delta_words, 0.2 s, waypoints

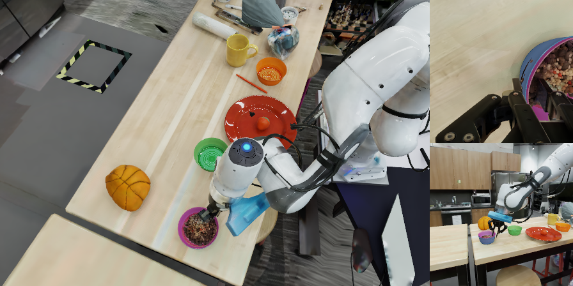R -9 853 192, -20 97 -17, -73 -26 -63, 25. Camera 904, 0 89 45, 100 1 0

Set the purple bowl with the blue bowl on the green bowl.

R up 1 away 2 tipaway 0 close 1
